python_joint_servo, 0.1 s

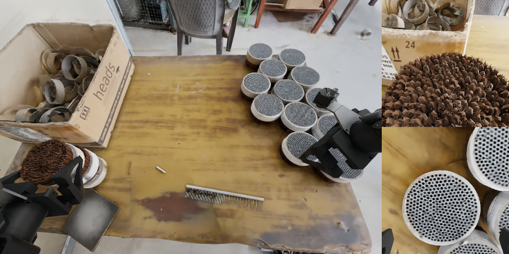R joints -55 28 50 -37 -46 36 61, 593 -288 81, 19 16 -97, 64 -77 0, 98. L joints 7 -7 -3 93 4 12 -33, 512 262 132, 91 15 -39, 16 -99 -1, 76. Camera 444 -28 443, 46 8 -89, 6 -100 -6
right.servo_j([-0.960, 0.481, 0.878, -0.652, -0.806, 0.622, 1.061])
right.gripper.move(0.098)
left.servo_j([0.130, -0.115, -0.056, 1.620, 0.077, 0.213, -0.577])
left.gripper.move(0.076)

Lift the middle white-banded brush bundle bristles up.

right.servo_j([-0.961, 0.481, 0.879, -0.652, -0.806, 0.622, 1.061])
right.gripper.move(0.100)
left.servo_j([0.135, -0.112, -0.052, 1.616, 0.082, 0.212, -0.577])
left.gripper.move(0.060)
